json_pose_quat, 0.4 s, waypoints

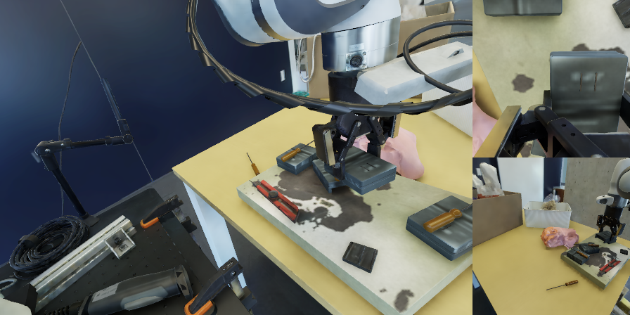R 605 -175 125, 1 -3 -100, -97 26 -2, 66. Camera 294 -361 377, 39 78 -49, 81 -55 -22
{"arm": {"position": [0.605, -0.175, 0.125], "rotation": [0.007, 0.608, -0.794, 0.016], "gripper": 0.066}}

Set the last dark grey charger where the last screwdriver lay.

{"arm": {"position": [0.620, -0.208, 0.091], "rotation": [0.001, 0.608, -0.794, -0.001], "gripper": 0.026}}
